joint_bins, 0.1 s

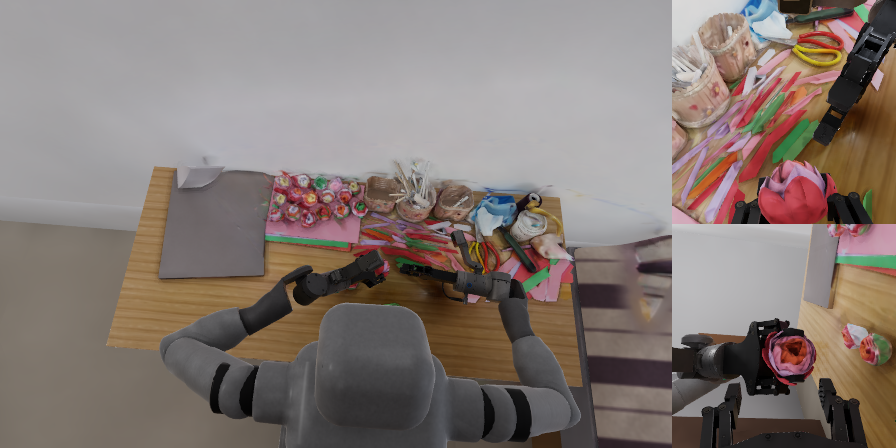R joints 4 43 -26 -78 74 55 61, 342 -116 180, 13 99 -3, 15 -5 -99, 64. L joints -16 41 55 -119 -33 34 -2, 348 -51 164, 44 -73 -53, -87 -49 -5, 39. Camera 8 59 1328, 37 2 -93, 9 -100 1

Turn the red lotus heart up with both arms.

131 130 120 129 137 124 127 225 128 130 127 128 128 125 126 131
